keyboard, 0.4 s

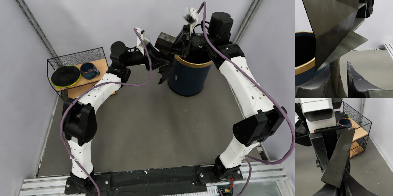R 71 422 509, -98 6 17, 17 2 98, 3. L 78 481 506, 98 -17 3, 3 1 -100, 18. Camera 858, 0 84 55, 100 0 0

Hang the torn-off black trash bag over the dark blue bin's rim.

R> x3 L> d1 x3
